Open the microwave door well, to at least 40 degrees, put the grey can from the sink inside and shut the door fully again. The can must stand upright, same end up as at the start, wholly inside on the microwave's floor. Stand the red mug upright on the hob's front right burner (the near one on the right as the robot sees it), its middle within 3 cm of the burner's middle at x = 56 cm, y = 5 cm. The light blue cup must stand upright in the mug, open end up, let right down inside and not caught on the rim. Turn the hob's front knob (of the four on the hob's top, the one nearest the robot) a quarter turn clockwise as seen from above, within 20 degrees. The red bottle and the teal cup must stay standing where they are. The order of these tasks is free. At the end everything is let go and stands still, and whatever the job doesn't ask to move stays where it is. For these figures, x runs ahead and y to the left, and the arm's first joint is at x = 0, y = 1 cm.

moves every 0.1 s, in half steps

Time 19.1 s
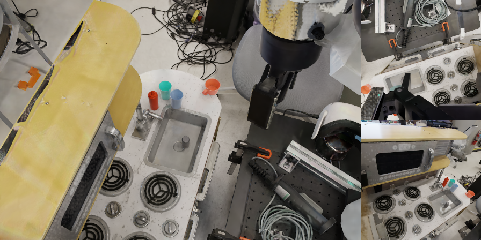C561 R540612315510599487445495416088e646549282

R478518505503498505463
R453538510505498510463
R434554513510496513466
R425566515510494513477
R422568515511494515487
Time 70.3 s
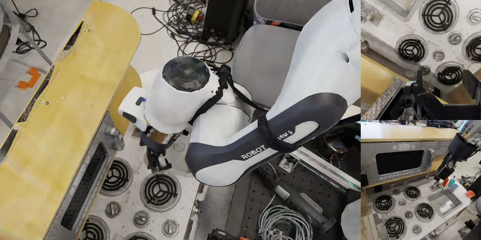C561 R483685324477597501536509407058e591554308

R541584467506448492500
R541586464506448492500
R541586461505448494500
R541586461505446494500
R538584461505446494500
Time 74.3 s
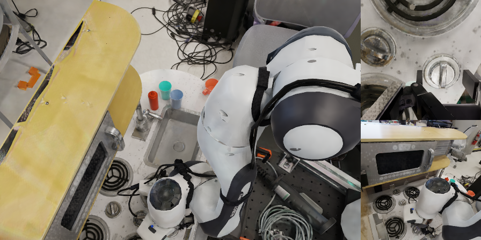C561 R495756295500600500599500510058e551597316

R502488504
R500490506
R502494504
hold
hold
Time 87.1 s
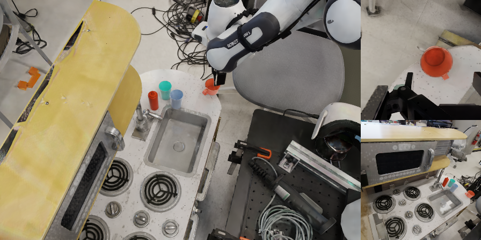C561 R532736424502600501518501402082e587594356

R499498510497496503500
R498496506497494503500
R499496504497494503500
R499496504
R502496504
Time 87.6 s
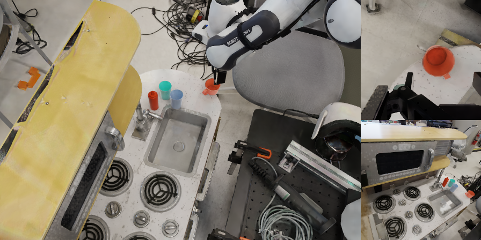C561 R531736425501600501520500402082e587594356

hold
hold
hold
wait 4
R499526502
R496548505
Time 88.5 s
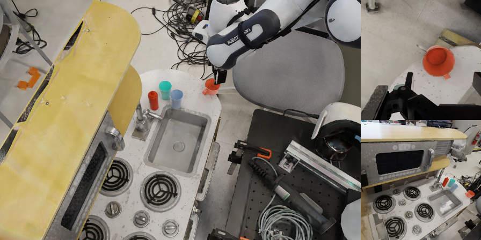C561 R532737425500600500521500402082e588595357

R494562508
R494554510
R494548510
R495540512
R495534512
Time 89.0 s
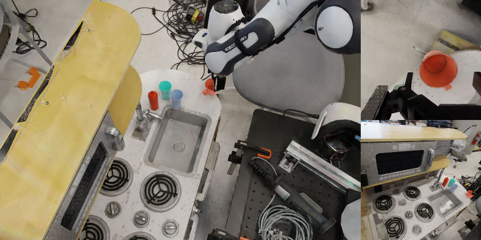C561 R532746423501600497520497402082e587601359

R495530512506500502500
R495528512507500501500
R497524513507500501500
R497524513509500502500
R497524513509498502500
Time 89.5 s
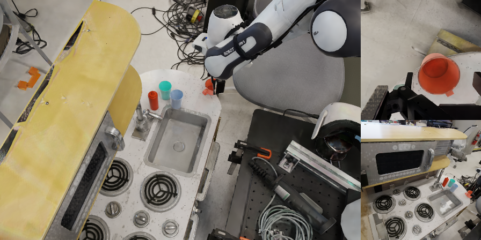C561 R532750423501600497520497402082e586605360

R498520512509498502500
R500516513507498501500
R498510514507498501500
R497504516507498501500
R498502514507498501500
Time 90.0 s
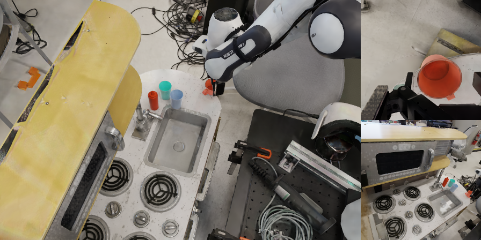C561 R532752423500600497520497402082e586606360

R498502514507498501500
R500502513507498501500
R501504511507498501500
R499504507
hold
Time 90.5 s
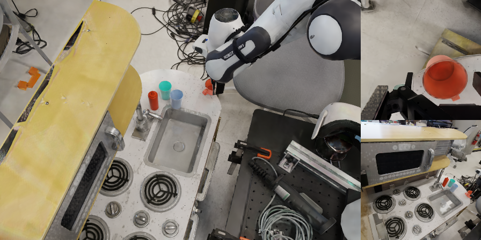C561 R532752425499600499520500402082e586607360

hold
hold
hold
R503498500
R503498500
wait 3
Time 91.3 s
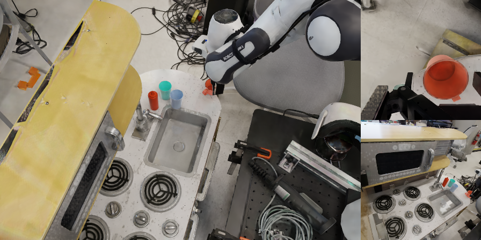C561 R531753425500600500521500402082e585607360

hold
R501498498500502500460
R501498498500502500460
R501498498500502500460
R501498498500502500460
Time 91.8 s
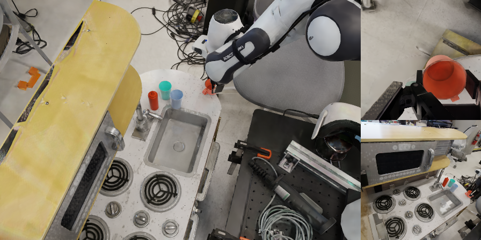C561 R531753425500600500521500402058e585607360

R501498498498502499460
R501498498498502499460
R501498498498502499460
hold
hold
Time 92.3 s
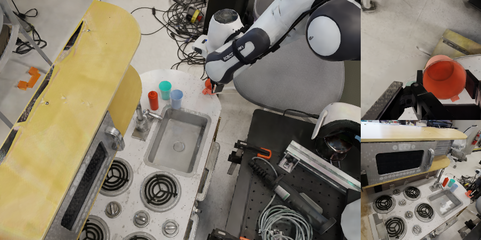C561 R531753425500600500520500402058e585606360

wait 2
R507468488
R512438479
R502420457498504499490
R489410436498508499490
R473432414498512499490
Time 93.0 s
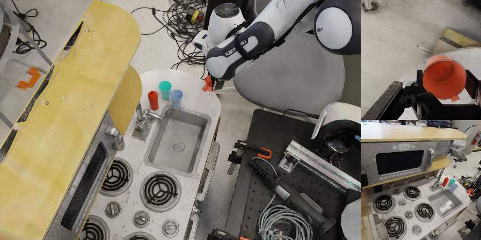C561 R530744422500600501517501402058e585599357

R459456400498514499490
R456478397498516499490
R459490400500516500490
R464494407502516501490
R467494409502518501490
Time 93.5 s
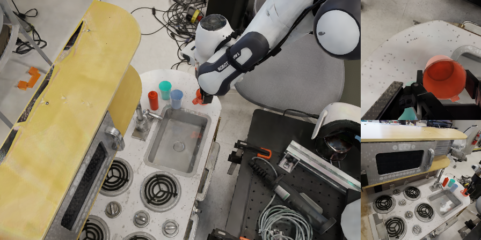C561 R522741404501600499509499400058e580592350

R479492435503514503490
R476488435503514503490
R474488431502516504490
R468488420502518504490
R475488437502514504490
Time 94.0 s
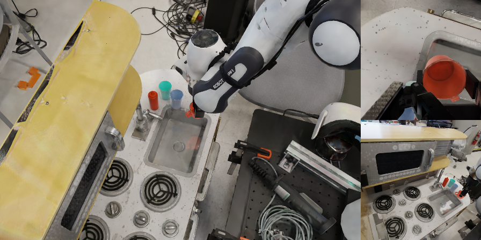C561 R516741391502600499501499400058e575589345

R473490433502514504490
R471490429502516504490
R468490420502518504490
R475490437503516503490
R472490434502516501490
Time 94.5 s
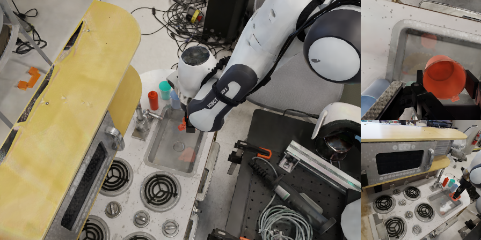C561 R510741377502600499493500400058e570587338

R471488431503516503490
R466488422502518504490
R475490440502514504490
R473490436502514504490
R470490433502516504490
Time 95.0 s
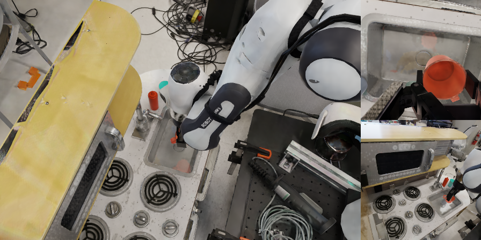C561 R505741364502600500485500401058e565585331

R465490423502518504490
R472490440500514503490
R470490436500516503490
R470490433502516504490
R467492425502518504490
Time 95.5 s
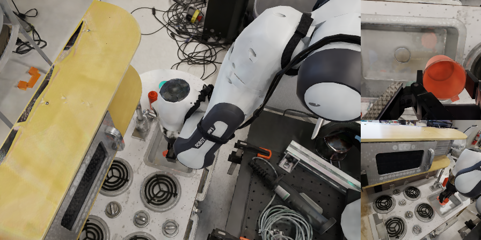C561 R499740351502600499477500403058e561585323

R475492440502514504490
R473492436500516503490
R470492433500516503490
R465492426500518503490
R472492443502514504490
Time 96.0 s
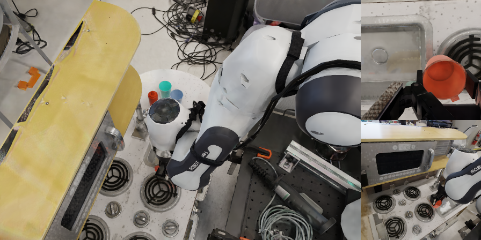C561 R493740338501600499469500405058e558584316

R472496443503514503490
R474502450500516503490
R473504454500516503490
R477506465500512503490
R481516479500508503490
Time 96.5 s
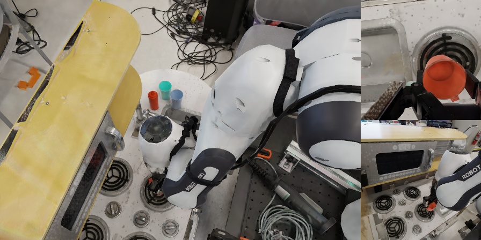C561 R490740328501600500462500407058e556585309

R485524487500506503490
R485532493
R483534496
R480534496
R478534495
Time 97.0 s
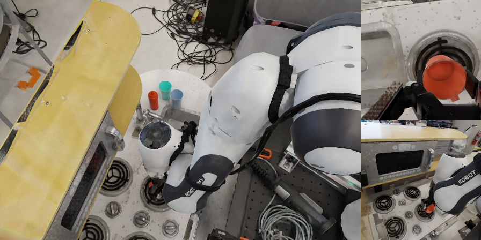C561 R490743326502600500461500408058e554586308

R477532493
R477532493
R479526498
R479520500
R480516502
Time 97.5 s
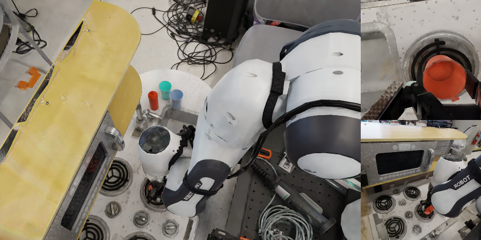C561 R490746325502600500461500408058e553589308

R482512503
R482512503
R482512503
R486512501
R489510501
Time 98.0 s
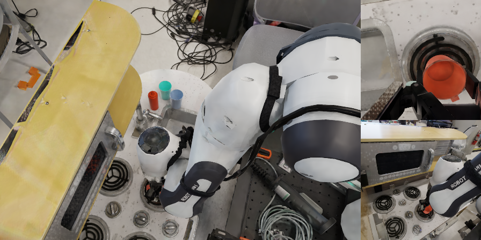C561 R488747325500600500459500409058e552590307

R494506500
hold
hold
hold
hold
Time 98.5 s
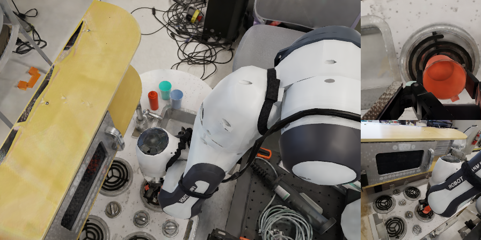C561 R487748325500600500460500408058e551591307

hold
hold
hold
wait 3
R503500503500500500523
R503500503500500500523
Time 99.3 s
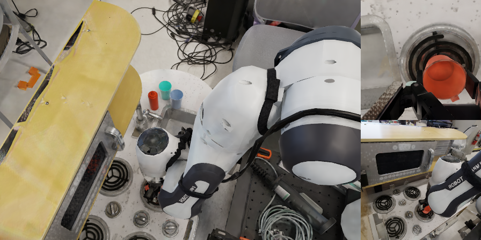C561 R487748325500600500460500408061e551591307

R503500503500500500523
R500498500500500500516
R498494499500500500506
R495492496
R495492496
R497492497
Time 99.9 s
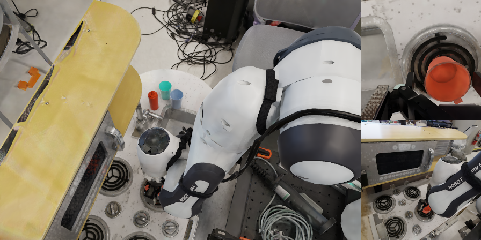C561 R487748326500600500460500408081e551591307

R498494496
R501494496
R501494496
R501494496
R507486495
R512476495
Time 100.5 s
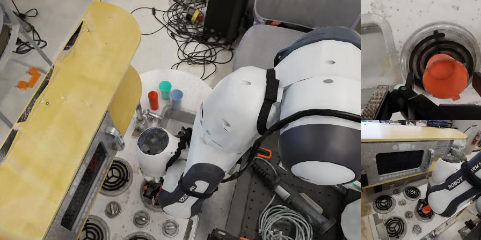C561 R486748325499600500461500408081e552590307

R519468495
R526464493
R529432503
R528402510
R531414541
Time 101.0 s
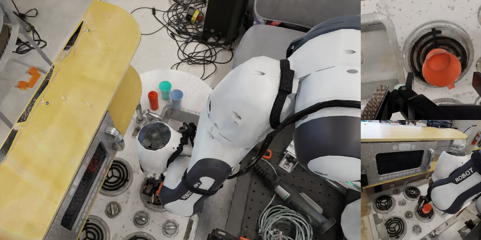C561 R486739326498600501460500408081e555585307

R537434571500498494500
R542462593500496494500
R541486576500496494500
R536498575500496494500
R532502574498496493500
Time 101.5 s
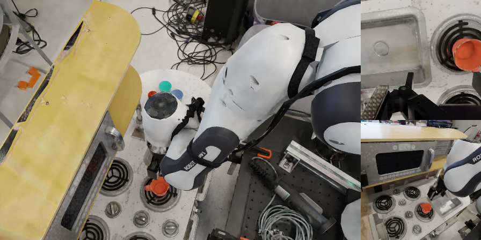C561 R490732340498600501461500408081e560579312

R528500581498494496500
R521500568498496496500
R518500575498496496500
R515502578498494496500
R513502587498494496500
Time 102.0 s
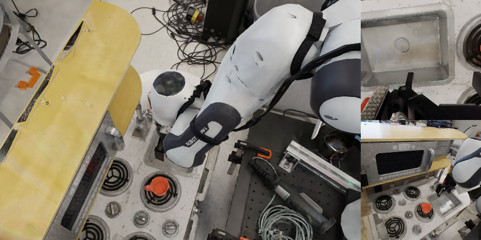C561 R494731354498600501463500407081e563580318

R510506572498494496500
R509510576497496495500
R511514580497494495500
R511514590498494496500
R508516575498494496500
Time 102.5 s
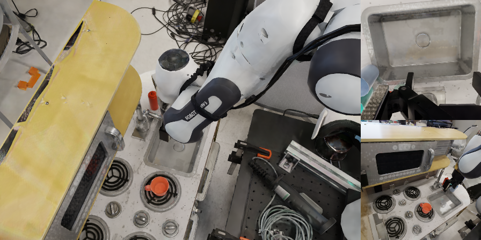C561 R496729369498600501464500407081e565581325

R507518579498496496500
R507520582498494496500
R506522592498494496500
R504522576498494496500
R503526581498496496500
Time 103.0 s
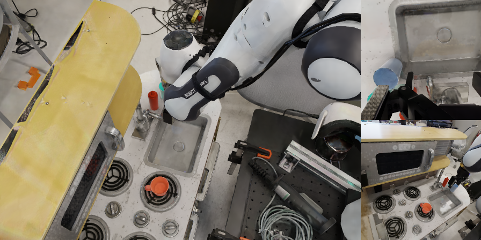C561 R498729383499600501466500406081e567584331

R500528584498496496500
R498530590498496496500
R498530577498496496500
R498532571498496496500
R495534561498496496500
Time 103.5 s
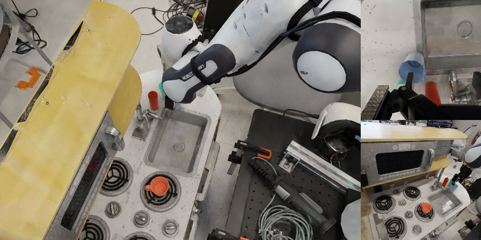C561 R499731396499600501466500406081e567590337

R495532556498496496500
R496530549
R498528543
R497526537
R499524533
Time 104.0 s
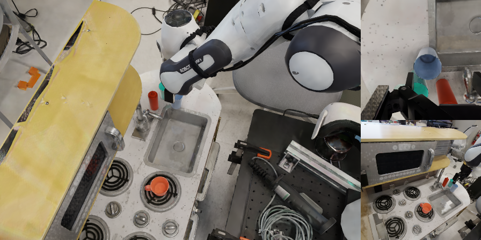C561 R498733403499600501467500406081e567595340

R500524528
R501524527
R502524528
R502522523
R503520518
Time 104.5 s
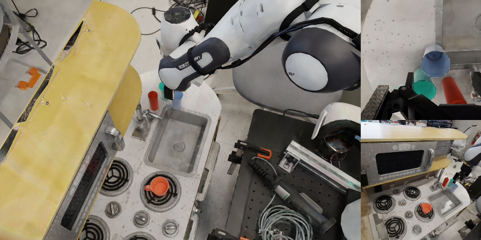C561 R497734407499600501467500406081e567597342

R502518513
R504518508
R505516507
R505516507
R502512507
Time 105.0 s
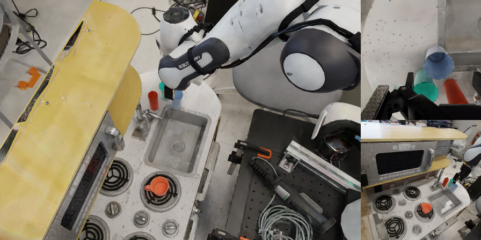C561 R498736408500600500468500405081e567599343

R502506504
hold
hold
R500496497
R500496497
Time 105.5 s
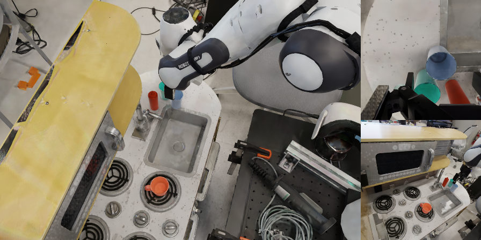C561 R498736408500600500468500405081e567601344

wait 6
R500516500
R499532502
R497542503
R496540505
R495540506
R494538508
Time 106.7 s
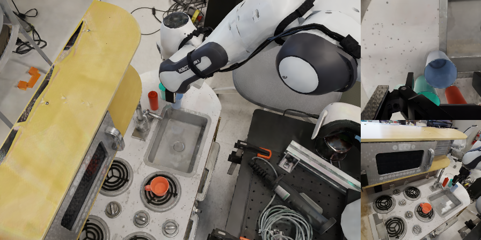C561 R499741407502600499468499405081e566603344

R494534508
R494534508
R494532508
R492532509
R492532509505500504500
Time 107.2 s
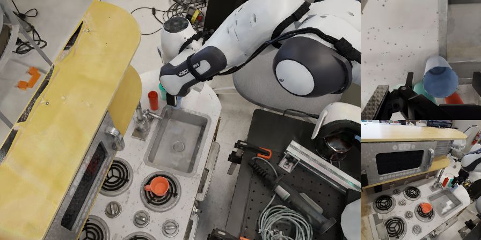C561 R500745406503600498468499405081e566606345

R491526511506498505500
R490522512506498505500
R488516514506500505500
R487514512505500507500
R487512512505500507500
